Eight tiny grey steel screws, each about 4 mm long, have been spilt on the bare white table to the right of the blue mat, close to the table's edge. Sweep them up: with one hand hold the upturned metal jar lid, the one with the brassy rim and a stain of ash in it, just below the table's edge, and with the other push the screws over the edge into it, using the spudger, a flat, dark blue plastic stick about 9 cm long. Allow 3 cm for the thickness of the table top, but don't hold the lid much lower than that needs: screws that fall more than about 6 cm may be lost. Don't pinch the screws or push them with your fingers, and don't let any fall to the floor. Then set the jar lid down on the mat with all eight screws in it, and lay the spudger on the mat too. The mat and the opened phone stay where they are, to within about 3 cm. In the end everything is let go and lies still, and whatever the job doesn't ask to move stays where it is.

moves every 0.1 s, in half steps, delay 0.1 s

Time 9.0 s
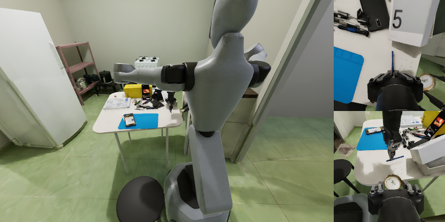C533 R537649479428569502503499600057e655536483 L508651476500600499594500535007e431556434

R522562525 L514502462499532502494
R507578511 L516504470500528500494e506470513
R495578497 L512512484500516500494e508466517
R486566496 L504516490
R469536497 L500518496
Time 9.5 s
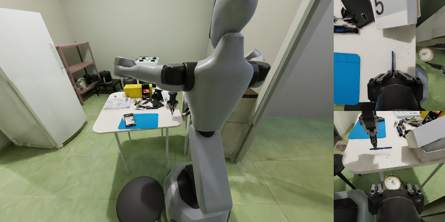C533 R539666483429570503503500600057e653545484 L510653469499600499599501513007e432549437

R455510496 L501518498
R459498498 L502516501e505486510
R472500497 L502512501e507480511
R488502500 L498504503
R495500501
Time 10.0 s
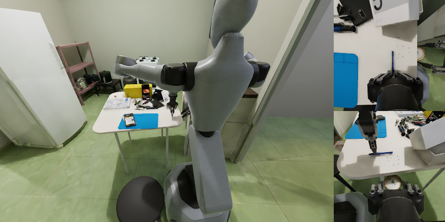C533 R532667483428570503503499600057e647549487 L510656468499600499599501513007e433548439

R499500502
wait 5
L508502502500498500494
L515506502500496500494
L521508501
L522510499
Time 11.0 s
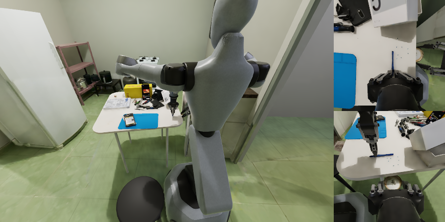C533 R532667483428570503503499600057e647549488 L512656469499600499599501515007e435548441

L528508503
L532506501
L538504500
L537502497e527496533
L538500500e527496533
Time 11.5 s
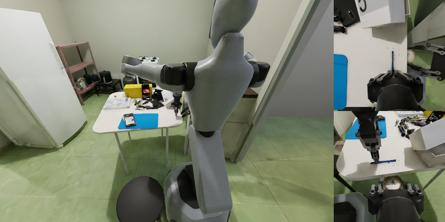C533 R532667483428570503503499600057e647549488 L521657471499600499599501515008e440549448

L532500501
L521500501
L516504500
L516506500
L517506499
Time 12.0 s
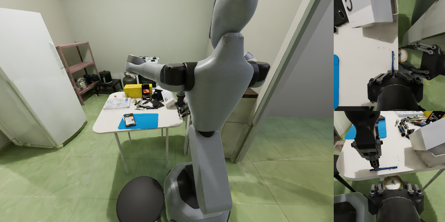C533 R532667483428570503503499600057e647549488 L527657472499600499599501515007e445549454

L514504497
L508502495
L508500495
L509500496
L511500497
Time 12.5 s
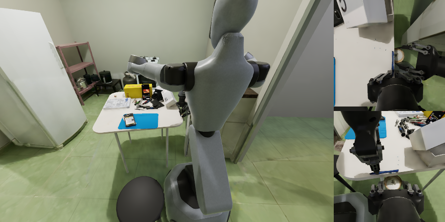C533 R532667483428570503503499600057e647549488 L530657472499600499599501515007e447550456

L508504498
L505504499
L501502498
hold
L499502497
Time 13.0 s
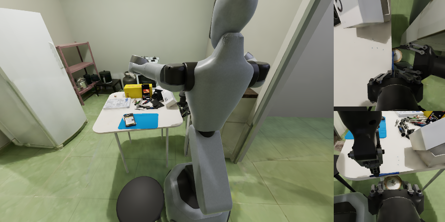C533 R532667483428570503503499600057e647549488 L531657472499600499599501515007e449550457

L500500500
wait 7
R502500501 L497488498
R502500504 L493476496
R503500507 L472478511503512499494
R504500509 L456488522501522498494
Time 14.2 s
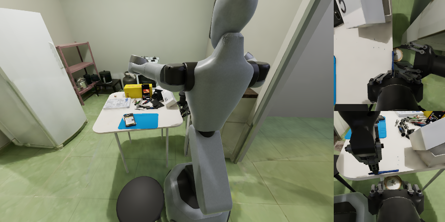C533 R532668483429570503503500600057e647549488 L529654472499600499599501511007e446549455

R504500512 L431496535501530498494
R506500513 L418498546503534499494
R506500513e493486503 L410498548502534501494e464462455
R504498512e491486504 L415498547500534500494e472460462
R504500509 L432500538502526501494
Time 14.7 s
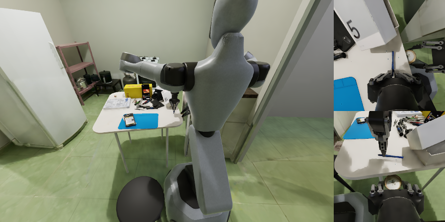C533 R532667485428570503503499600057e647548488 L511653481499600499598500478007e439542446

R505500508 L451504526502516501494
R504500505 L479510511500508500494e520434517
L482512510e522452521
L492510502
L496504502
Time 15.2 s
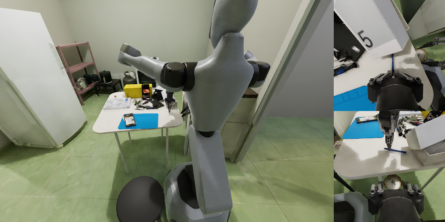C533 R533667486429570503503499600057e646547488 L505656484499600499596501472007e439534446

L501498503
hold
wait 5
L505502499
L510506499
L520510494e527478526
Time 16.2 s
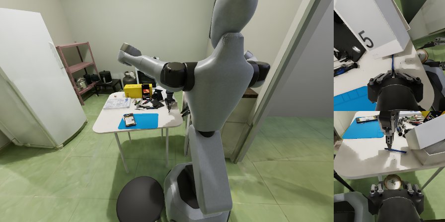C533 R533667486428570503503499600057e646547488 L505656485499600500596501472007e441532447

L527510491e534472532
L532504487
L538502481
L541502478e537482532
L543502479e539480533
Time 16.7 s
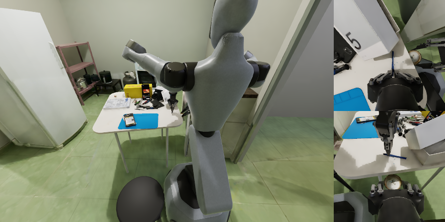C533 R533667486428570503503499600057e646547488 L513657483499600500596501472007e446529453

L540502480
L540502480
L527500486
L524500487
L525502490
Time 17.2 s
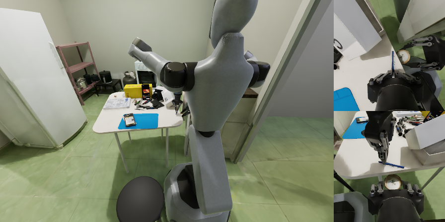C533 R533667486428570503503499600057e646547488 L522657480499600500596501472007e454527459

L522502490
L517502492
L515502491
L517502492
L510502492
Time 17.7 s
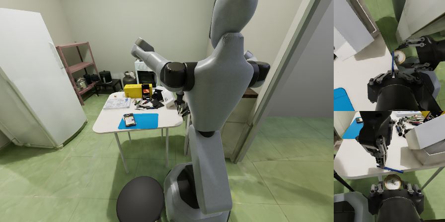C533 R533667486428570503503499600057e646547488 L526657479499600500596501472007e457527461

L509502494
L510502492
L512502491
L512502491
L510502492e498518503
